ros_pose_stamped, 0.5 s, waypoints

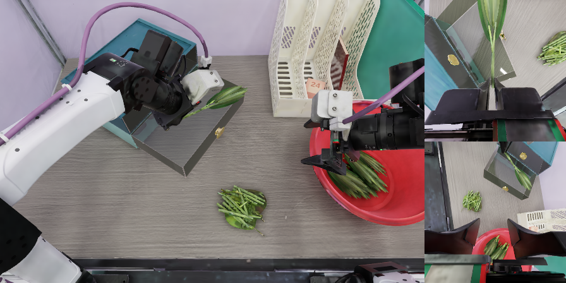R 253 -172 257, 27 78 -57, 96 -15 26, 71. L 361 100 183, 38 -34 -86, -86 -48 -20, 7. Camera -7 4 707, 50 2 -86, 1 -100 -2
right_pose: {position: {x: 0.2528, y: -0.1720, z: 0.2567}, orientation: {x: -0.633, y: -0.619, z: -0.416, w: 0.206}}
right_gripper: {position: 0.0708}
left_pose: {position: {x: 0.3612, y: 0.1000, z: 0.1830}, orientation: {x: 0.819, y: -0.509, z: 0.261, w: 0.043}}
left_gripper: {position: 0.0066}

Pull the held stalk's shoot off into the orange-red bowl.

right_pose: {position: {x: 0.2623, y: -0.1369, z: 0.2557}, orientation: {x: -0.595, y: -0.649, z: -0.434, w: 0.194}}
right_gripper: {position: 0.0716}
left_pose: {position: {x: 0.3146, y: 0.0720, z: 0.2106}, orientation: {x: 0.692, y: -0.667, z: 0.272, w: 0.042}}
left_gripper: {position: 0.0015}
